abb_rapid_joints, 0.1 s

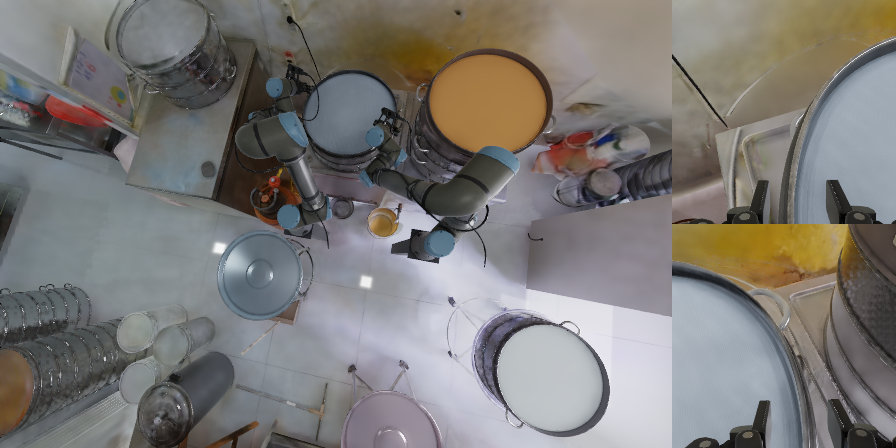R joints -34 -107 -115 -34 48 70, 571 -53 244, 67 -23 -70, -33 -94 -1, 41. L joints -64 -117 -105 -13 61 36, 743 425 241, 67 -23 -71, -33 -94 0, 40. Camera -118 -3 1308, 12 12 -99, 19 -98 -10
T_ROB_R: MoveAbsJ [-33.7,-106.9,-114.8,-33.9,48.2,70.2], vmax, fine, tool0;
T_ROB_R: g_MoveTo 40.8;
T_ROB_L: MoveAbsJ [-63.8,-117.4,-105.2,-13.2,61.2,36.1], vmax, fine, tool0;
T_ROB_L: g_MoveTo 40.4;

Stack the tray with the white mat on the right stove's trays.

T_ROB_R: MoveAbsJ [-33.7,-107.6,-115.2,-33.1,48.2,70.2], vmax, fine, tool0;
T_ROB_R: g_MoveTo 40.1;
T_ROB_L: MoveAbsJ [-63.8,-117.5,-105.4,-12.9,61.2,36.2], vmax, fine, tool0;
T_ROB_L: g_MoveTo 40.1;
